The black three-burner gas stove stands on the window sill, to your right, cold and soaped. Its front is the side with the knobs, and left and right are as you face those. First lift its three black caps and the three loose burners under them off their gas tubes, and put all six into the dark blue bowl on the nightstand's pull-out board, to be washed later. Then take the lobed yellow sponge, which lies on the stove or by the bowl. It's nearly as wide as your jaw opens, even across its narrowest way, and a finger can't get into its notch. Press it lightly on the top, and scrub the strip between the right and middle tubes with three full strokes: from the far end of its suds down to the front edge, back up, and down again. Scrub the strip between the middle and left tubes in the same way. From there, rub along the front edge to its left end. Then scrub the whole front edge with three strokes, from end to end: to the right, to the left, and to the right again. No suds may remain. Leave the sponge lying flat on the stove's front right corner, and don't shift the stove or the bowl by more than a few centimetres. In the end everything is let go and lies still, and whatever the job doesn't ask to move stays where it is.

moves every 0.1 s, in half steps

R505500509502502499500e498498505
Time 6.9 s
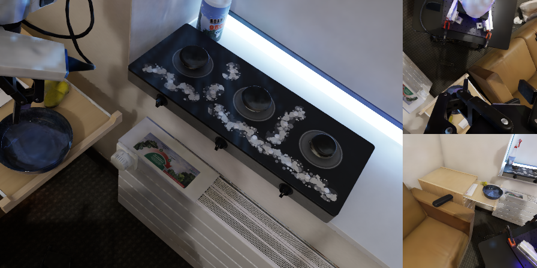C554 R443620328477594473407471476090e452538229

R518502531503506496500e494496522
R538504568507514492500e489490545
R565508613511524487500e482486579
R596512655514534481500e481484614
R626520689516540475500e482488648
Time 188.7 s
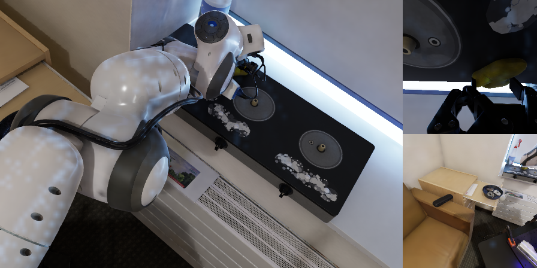C554 R562694449539576551420501560065e482614319

R504524500
R504524500
R486524476
R467526452
R448528428
R446528424496500505490
R435530408490502508490
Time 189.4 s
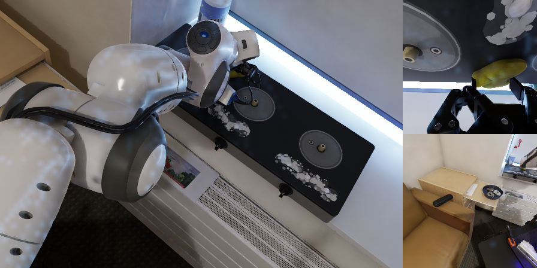C554 R560693446540573555419500559065e480607320

R425532395489502509490
R417534384490502508490
R427536394490502506490
R424536389490502506490
R423536383490504506490
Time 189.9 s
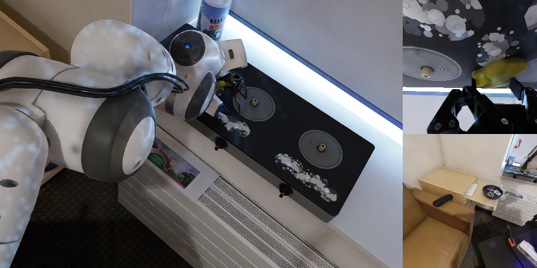C554 R550693435540573555419500559065e475593318

R417536377490504506490
R430536390490504506490
R428536387490502506490
R426536383490502506490
R420536377490502506490
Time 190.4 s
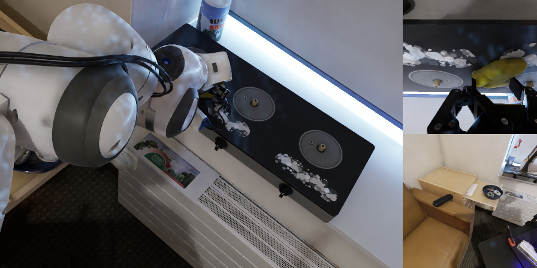C554 R541693424540573555419500559065e470583316

R430536390490502506490
R438536402490502506490
R447536413490502506490
R460536428490504506490
R470536441490504506490
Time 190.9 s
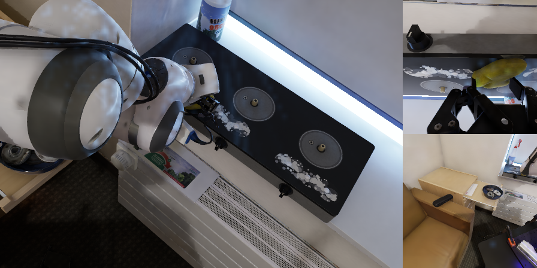C554 R534693414539574555419499559065e466576314

R494534476491504505490
R517530506491502505490
R538524531493502504490
R541522537495502503490
R556522556
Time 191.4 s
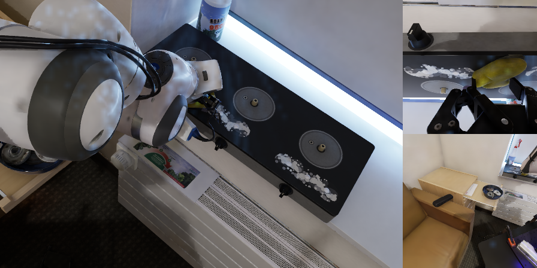C554 R535693415538576552420499560065e466576313

R564526570
R572528584
R561528573
R562528578
R564530581
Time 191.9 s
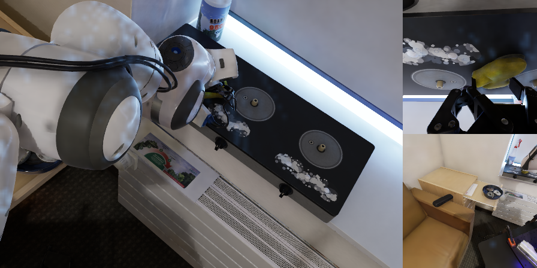C554 R545693426538577551421498562065e472584316

R570528589498494497490
R561528576498494497490
R563528580500494496490
R565528583500494496490
R570528589500494496490
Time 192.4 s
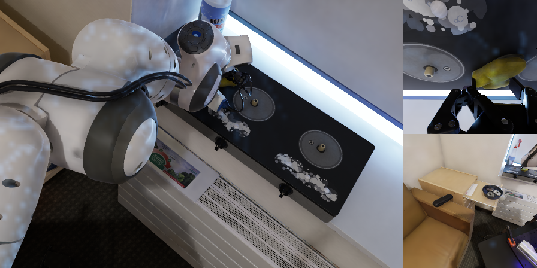C554 R555693438538578550422499562065e477596319

R561528576500494496490
R552528565500494496490
R544528554502494495490
R531526540502494495490
R522526527502494495490
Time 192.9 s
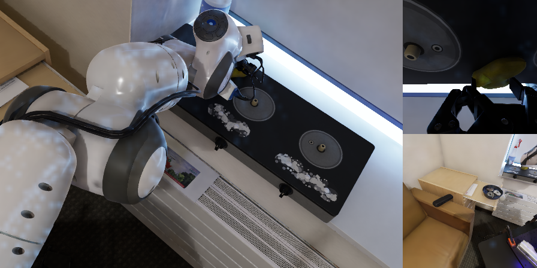C554 R561694447539577550422499562065e481610320

R496528493501494497490
R472530463499494498490
R453530437499494498490
R449528432495494498490
R433530413489494501490
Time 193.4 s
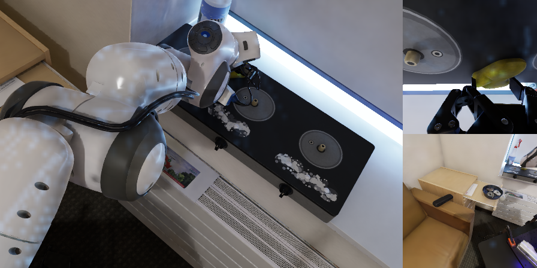C554 R560693445540573555421498561065e480607320

R424532400488496502490
R414534387488496502490
R425536395488496502490
R423536390486496503490
R421536384486498503490
